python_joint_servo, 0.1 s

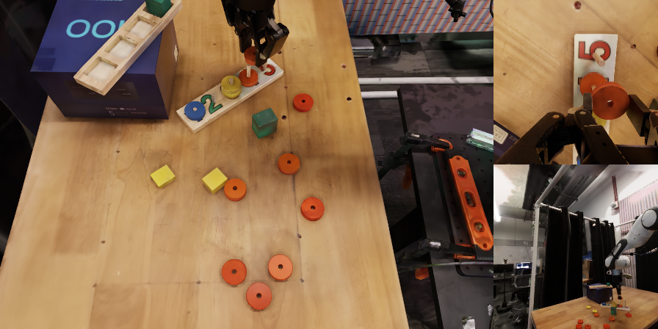R joints -4 13 -9 -119 1 129 -57, 559 -122 86, -4 -1 -100, -70 72 2, 35. Camera 530 328 552, 4 -45 -89, -100 -9 0
arm.servo_j([-0.067, 0.225, -0.149, -2.069, 0.025, 2.260, -1.003])
arm.gripper.move(0.035)

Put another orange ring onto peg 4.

arm.servo_j([-0.078, 0.222, -0.147, -2.088, 0.049, 2.315, -1.028])
arm.gripper.move(0.000)
